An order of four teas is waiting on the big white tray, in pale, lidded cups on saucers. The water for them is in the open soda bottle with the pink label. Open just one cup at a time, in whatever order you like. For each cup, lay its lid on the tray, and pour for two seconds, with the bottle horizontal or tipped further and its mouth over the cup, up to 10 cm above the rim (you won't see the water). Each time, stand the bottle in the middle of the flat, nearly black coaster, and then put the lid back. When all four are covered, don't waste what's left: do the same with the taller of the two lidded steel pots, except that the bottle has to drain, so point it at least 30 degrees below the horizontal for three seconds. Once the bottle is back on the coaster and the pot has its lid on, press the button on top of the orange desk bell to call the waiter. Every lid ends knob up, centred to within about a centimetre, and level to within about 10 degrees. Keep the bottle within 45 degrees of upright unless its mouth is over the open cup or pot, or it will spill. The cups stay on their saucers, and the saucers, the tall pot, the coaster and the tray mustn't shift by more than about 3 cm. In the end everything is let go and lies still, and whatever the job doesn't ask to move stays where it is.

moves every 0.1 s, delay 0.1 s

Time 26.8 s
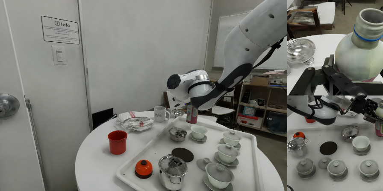C515 R579572458554554564577500436066e607472337

R488434447479508512490
R493446441479508512490
R497461439479507512490
R502481451483505509490
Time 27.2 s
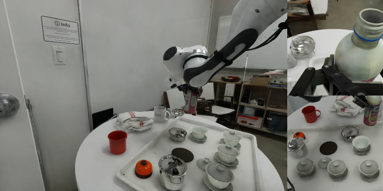C515 R572551446552569550571497430066e612456335

R504500453484504508490
R505514454484504508490
R504529454484505508490
R503537456483505509490
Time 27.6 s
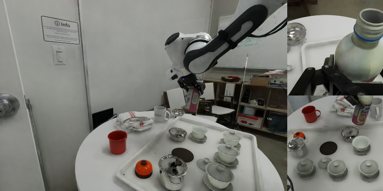C515 R572550437550577540568494427066e615449334

R503538460484505508490
R501540463485505509490
R499541465486505509490
R497543467487504509490
